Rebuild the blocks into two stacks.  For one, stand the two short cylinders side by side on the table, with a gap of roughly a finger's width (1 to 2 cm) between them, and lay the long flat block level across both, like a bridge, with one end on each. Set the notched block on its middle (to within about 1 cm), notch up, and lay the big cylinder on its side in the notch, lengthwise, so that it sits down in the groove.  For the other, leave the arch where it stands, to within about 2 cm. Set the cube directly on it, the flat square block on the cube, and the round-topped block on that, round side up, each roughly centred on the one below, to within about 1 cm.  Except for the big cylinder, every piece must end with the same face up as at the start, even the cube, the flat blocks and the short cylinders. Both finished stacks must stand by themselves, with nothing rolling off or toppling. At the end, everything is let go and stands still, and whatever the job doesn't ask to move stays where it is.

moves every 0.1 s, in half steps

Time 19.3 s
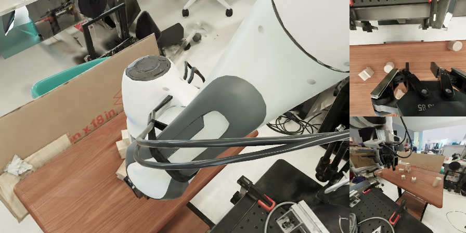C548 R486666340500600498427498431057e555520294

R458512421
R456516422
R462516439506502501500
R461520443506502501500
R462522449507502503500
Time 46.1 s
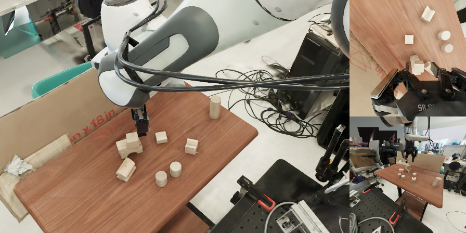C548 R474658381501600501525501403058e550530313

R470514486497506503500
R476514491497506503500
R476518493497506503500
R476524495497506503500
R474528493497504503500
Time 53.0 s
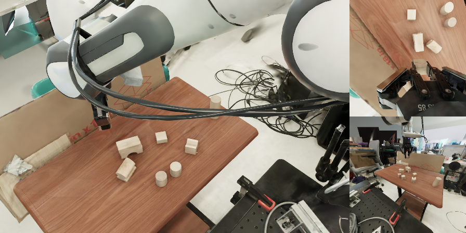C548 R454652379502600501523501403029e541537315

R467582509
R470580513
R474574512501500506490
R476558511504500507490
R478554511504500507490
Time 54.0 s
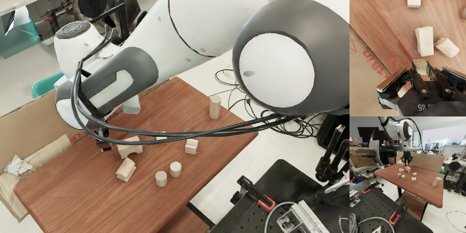C548 R451675379503600498522498403029e534548322

R484524510503500505490
R484524510504500507490
R484520510504500507490
R486520509504500507490
R486520509504500507490
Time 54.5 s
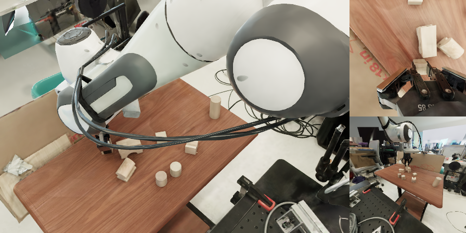C548 R451678379503600499523498403029e533550322

R486518509504500507490
R485512507503500505490
R485508507503500505490
R485504507503502505490
R485504507501502506490
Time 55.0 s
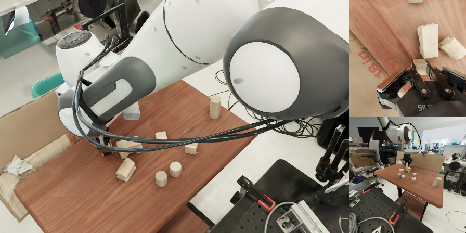C548 R451680380503600499523498403029e532551323

R487504507501500506490
R489504506501500506490
R493504504
R497502503
hold
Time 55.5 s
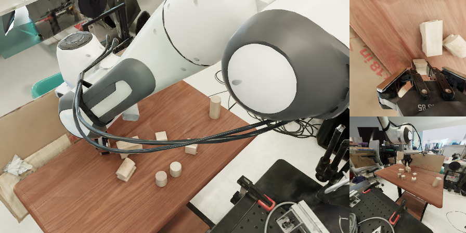C548 R449680380501600500522500403029e532552323

hold
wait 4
R499498496
R499498496
R499498496
R499498496498500500528
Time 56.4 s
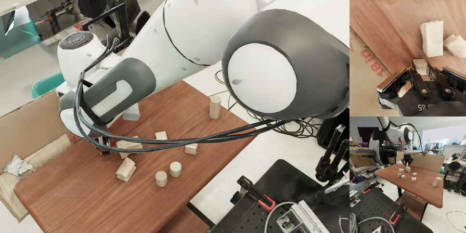C548 R449680381501600500522500402029e532552323

R499498496498500500528
R500498498500498500528
R502498498500498500521
R502498500500500500512
hold
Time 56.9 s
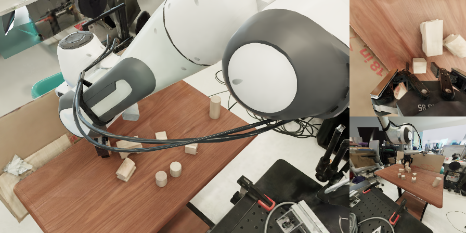C548 R449680381500600500522500403057e532552323

hold
hold
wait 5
R502484498500500500528
R502470498500500500528
R514458497500508502525
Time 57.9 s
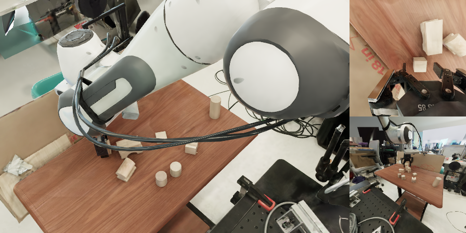C548 R448678381499600500522500402074e533551323

R527454494498516502516
R537462490498530502507
R540472487498544502500
R538482486499552504500
R534488486501554506500
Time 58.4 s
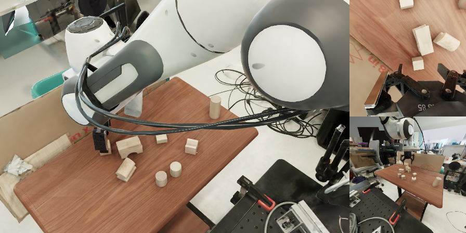C548 R451672381496600499502499400086e536546321

R534492488502556508500
R533492491504558507500
R533492491504558507500
R530490489503558505500
R530490487505556505500
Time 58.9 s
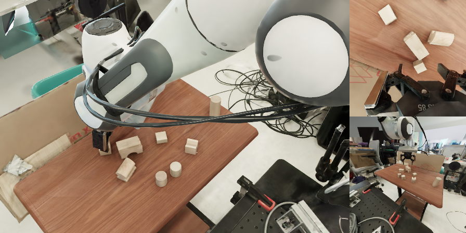C548 R455672381490599502469499405086e538541318

R528490488505556505500
R528490486506558507500
R528490486506558507500
R528492488507558505500
R528492488507556505500
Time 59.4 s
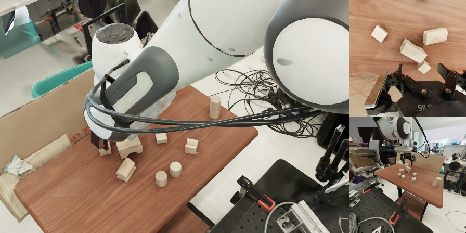C548 R458671381487599508442499419086e539538314

R528492488507556505500
R528492486507556505500
R528494488509554504500
R528494488509552504500
R524494489507540503500
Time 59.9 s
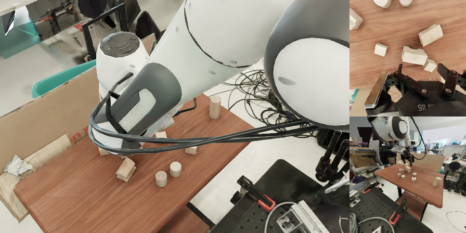C548 R462670380488598517417499445086e537535308

R524496489506536501500
R525496491506536501500
R525498493508534500500
R519498492506524501500
R512498491506514499500
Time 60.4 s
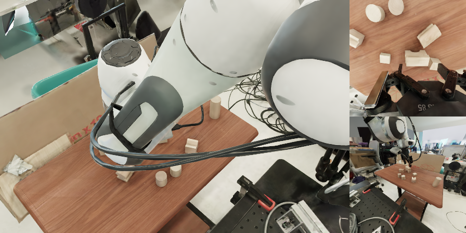C548 R465670379490597521408499461086e536534304

R509496494504506499500
R509496496
R507496496
R507496494
R505496495
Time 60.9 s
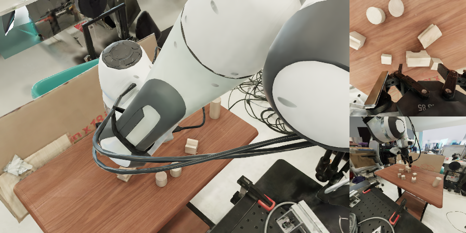C548 R466670379491597522407499464086e536534303

R503498493
hold
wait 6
R497510505
R497522507
R496530509
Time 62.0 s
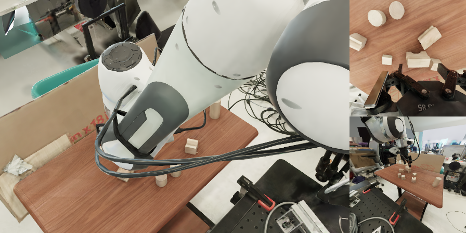C548 R466670378491597523407500464086e536533303

R496538511
R494534511
R494528511
R492520510
R490514510
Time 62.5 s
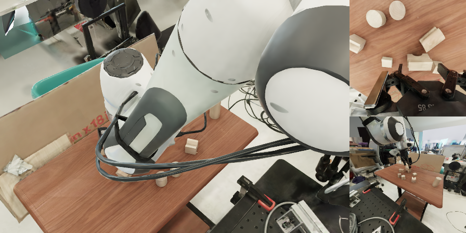C548 R467673378491597523407500464086e534535304

R490512510
R490512510
R490512510500500500460
R490510508500500500460
R491508504500500500460
R494504501500500500460
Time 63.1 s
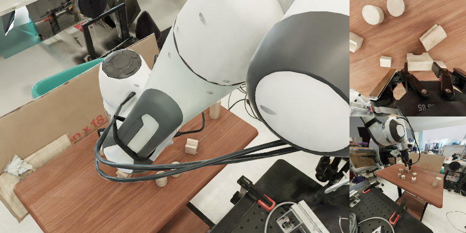C548 R466674380491597523407500464061e533536304

R498500498500500500460
R502500498498500500460
R502500498498500500460
R502500498498500500460
R503500497
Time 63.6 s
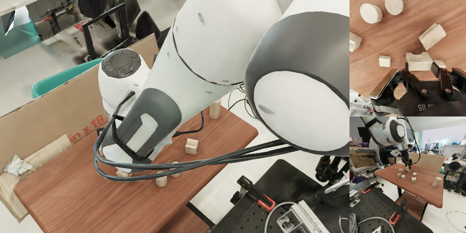C548 R466674380491597523407500464059e533536305

R503500497
R503500497
R503500497
R503486497
R503474497
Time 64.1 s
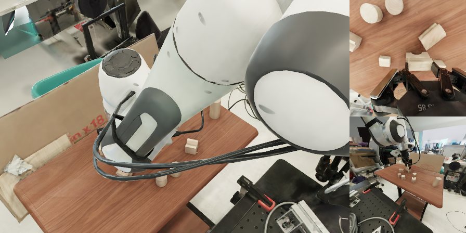C548 R466674380491597523407500464059e534536305

R517460486
R531448475500498498490
R556446457500490498490
R581450441499482496490
R578458444499484496490
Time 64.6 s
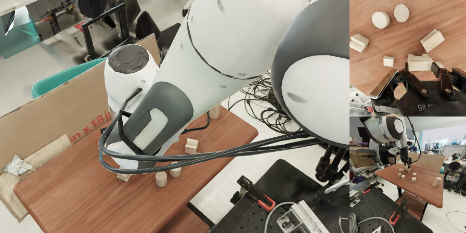C548 R470670376490597522408500460059e538532303

R583464441502480498490
R587470440502476502490
R573476451502480502490
R575480449502478502490
R569482450502478502490
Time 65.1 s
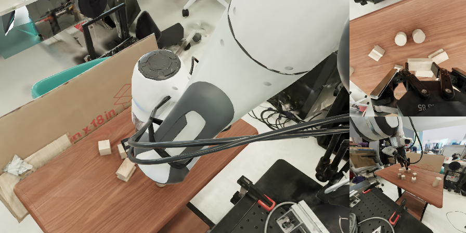C548 R482669369489597520414500450059e546526300

R556482455502482502490
R552486458502484502490
R545488464503486503490
R542490466503486503490
R533488474503490503490
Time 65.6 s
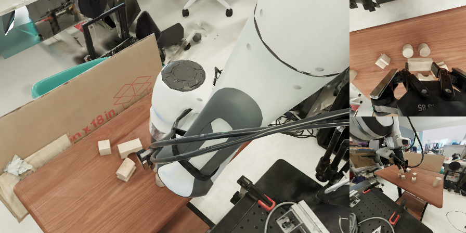C548 R489670363487597519418500443059e550523298

R526492478502492502490
R519494484502494502490
R515496484502494502490
R514498487503494503490
R512502491503494503490
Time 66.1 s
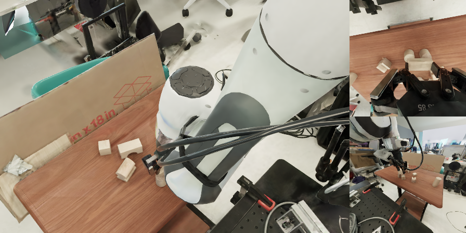C548 R492671361486597519420500441059e551523298

R511506494
R507506496
R505504497
hold
hold
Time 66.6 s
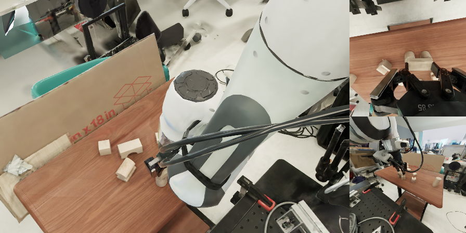C548 R492673360486597519420500440059e551523299

hold
R502496500
R504498499
R504498499
R502496500
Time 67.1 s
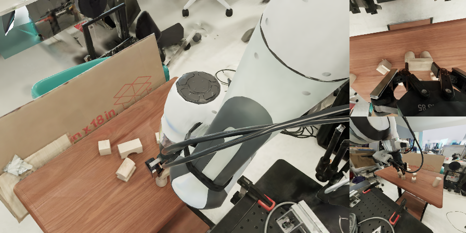C548 R493673360485597519421500439059e551523299

hold
R500496500
R500496500
R500496500
R500496500
R500496500
R500496500
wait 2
